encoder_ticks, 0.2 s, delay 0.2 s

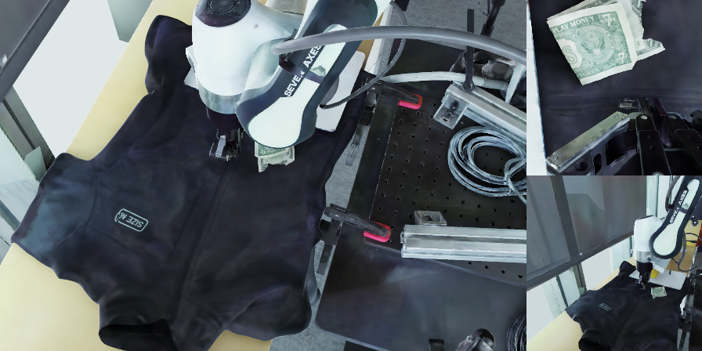R joints 7 35 1 -124 -1 161 6, 544 78 44, 1 1 -100, -4 100 1, 9. Camera 307 564 940, 17 -45 -88, -94 -35 0
2129,2451,2059,633,2039,3876,2119,9

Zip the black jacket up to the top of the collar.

2230,2470,2051,674,2039,3849,2223,0
